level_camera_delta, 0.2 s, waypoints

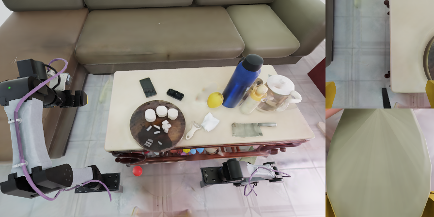R 601 1230 231, 53 62 58, 73 2 -68, 77. L -382 527 366, -2 88 48, 100 -1 6, 93. Camera 1290, 0 85 53, 100 0 0

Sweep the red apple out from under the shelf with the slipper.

R477497451496497502462 L500500500
